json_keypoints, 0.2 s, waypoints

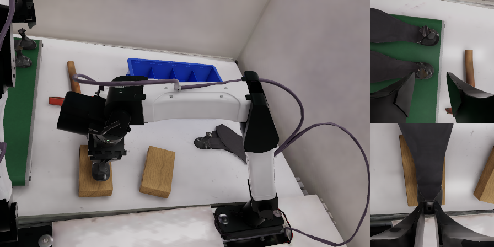R 154 95 114, 48 -5 -88, -5 -100 3, 14. L 566 298 180, 74 -6 -67, 6 -99 15, 46. Camera -267 192 715, 61 -39 -69, -25 -92 30
{"right": {"points": [97.2, 100.3, 219.2, 155.2, 111.4, 113.4, 153.5, 77.6, 114.3]}, "left": {"points": [477.6, 305.1, 261.1, 568.0, 265.6, 185.3, 564.0, 330.5, 175.3]}}

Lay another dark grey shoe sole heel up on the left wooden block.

{"right": {"points": [94.8, 106.6, 215.8, 150.0, 112.3, 109.0, 149.0, 92.3, 109.3]}}
